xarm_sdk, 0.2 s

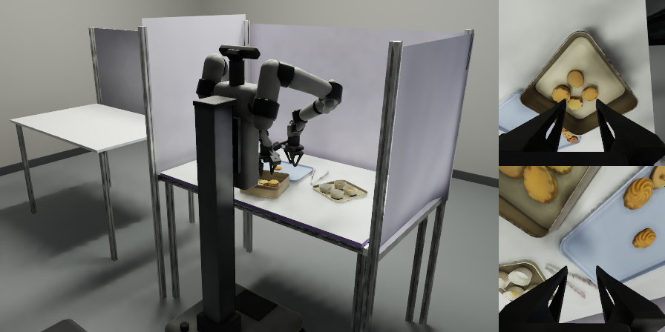R 418 -15 84, 0 -1 -100, 55 83 -1, 47. L 225 -1 86, 2 0 -100, -88 47 -1, 49. Base. Camera -1312 -1149 819, 73 59 -34, 63 -78 0
right.set_servo_cartesian([417.9, -15.2, 83.9, -179.4, 0.6, 146.5])
right.set_gripper_position(442)
left.set_servo_cartesian([224.8, -1.0, 85.6, -179.2, 0.5, -117.9])
left.set_gripper_position(465)
base.move(0.0, 0.0, 0.0)

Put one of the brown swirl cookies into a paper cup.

right.set_servo_cartesian([405.5, 14.3, 79.3, -179.3, -0.3, 149.3])
right.set_gripper_position(448)
left.set_servo_cartesian([217.7, 1.0, 84.6, -179.9, 0.4, -118.5])
left.set_gripper_position(478)
